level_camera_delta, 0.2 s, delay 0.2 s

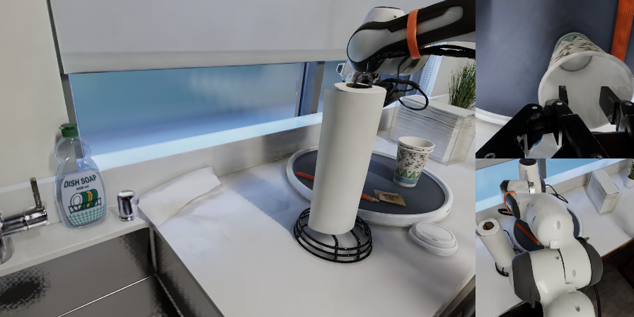R 292 288 810, -14 98 12, -65 0 -76, 36. Camera 416, 2 41 91, 100 -5 0

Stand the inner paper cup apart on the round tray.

R552462486498491496505
